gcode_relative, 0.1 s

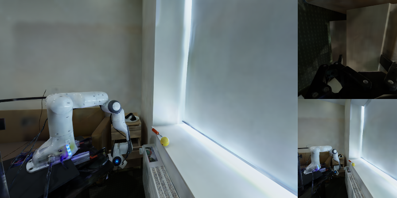R 446 66 51, 50 66 -56, 35 44 83, 89. Camera -115 -781 835, 78 61 -13, 61 -79 0

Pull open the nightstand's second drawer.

G91 G1 X4.8 Y6.4 Z5.3
